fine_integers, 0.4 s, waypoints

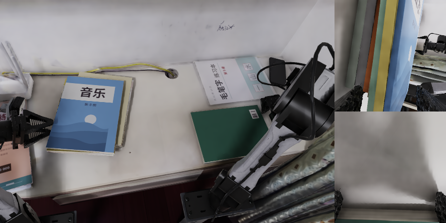R 231 -518 13, 0 -6 -100, -100 -1 0, 94. L 270 212 73, 19 -92 -36, 7 -35 93, 54. Camera -112 12 746, 50 -20 -85, -18 -98 12
23065,-51808,1323,22042,-21766,657,9392,26995,21222,7261,19279,1963,1315,5409

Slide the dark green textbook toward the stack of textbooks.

21930,-48611,1722,21787,-21885,607,9400,27014,21230,7248,19278,1973,1309,5416
